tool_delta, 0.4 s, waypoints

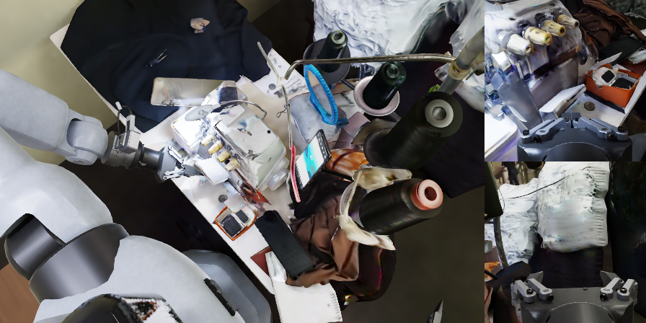R 407 733 -43, 49 29 82, 86 3 -52, 90. L -107 909 282, 78 62 -8, -10 0 -99, 0. Camera 973, 0 94 33, 100 0 0

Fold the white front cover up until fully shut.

L525482503500501500500
